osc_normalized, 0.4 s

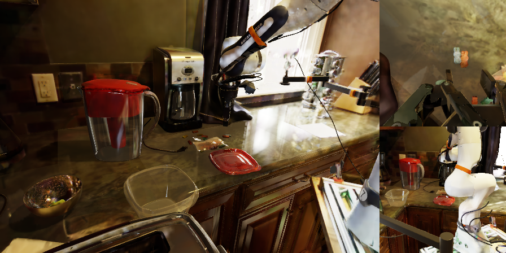R 482 -299 73, -2 -3 -100, -13 99 -2, 45. Camera 345 594 409, 30 -88 -38, -94 -34 4

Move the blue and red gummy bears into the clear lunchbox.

[-0.008, -0.015, -0.070, 0.003, 0.002, 0.028, 0.01]
